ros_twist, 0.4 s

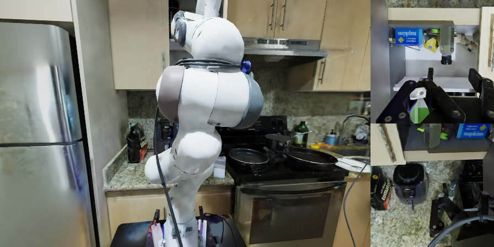R 380 -125 801, 97 -3 -26, 3 100 0, 62. Camera -510 38 540, 98 -11 -18, -11 -99 0

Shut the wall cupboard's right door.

twist: {linear: {x: -0.144, y: -0.027, z: -0.017}, angular: {x: 0.00, y: 0.04, z: -0.02}}
gripper: {position: 0.046}
